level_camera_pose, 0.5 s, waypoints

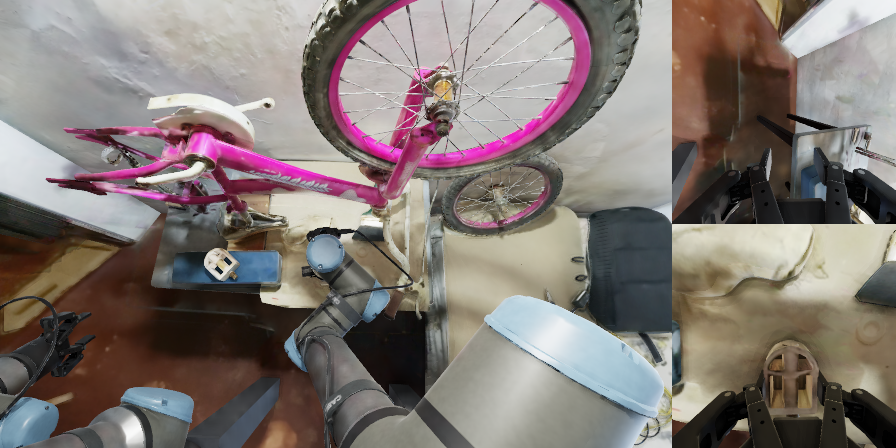R -39 904 117, 0 100 2, 99 0 12, 58. L -629 782 -29, 0 88 47, 0 -47 88, 56. Camera 923, -2 96 28, 100 2 0
R490726279500600502599500512058 L343695243500588547500453588056

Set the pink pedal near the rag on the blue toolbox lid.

R490724279500600502599500512018
